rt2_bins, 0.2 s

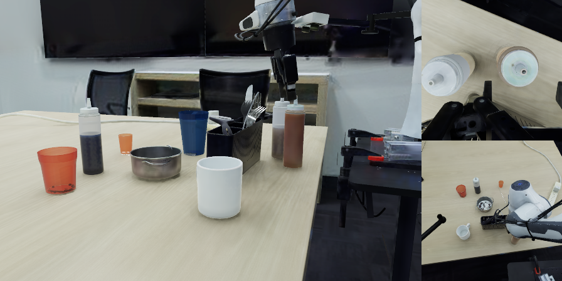R 334 258 176, -18 -10 -98, -45 89 -1, 65. Camera 144 1145 257, 40 -89 -21, -91 -41 0

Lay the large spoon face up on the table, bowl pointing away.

0 134 134 142 152 116 122 139
